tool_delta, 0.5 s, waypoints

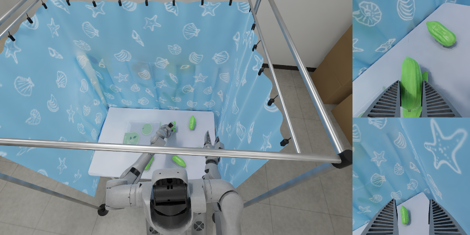R 218 1073 555, 16 37 92, 85 42 -32, 71. L -81 1317 754, 18 76 63, 70 35 -62, 45. Camera 1417, -2 84 55, 100 2 0

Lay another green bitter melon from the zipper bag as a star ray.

R500500500500500500501 L632638534479522537494
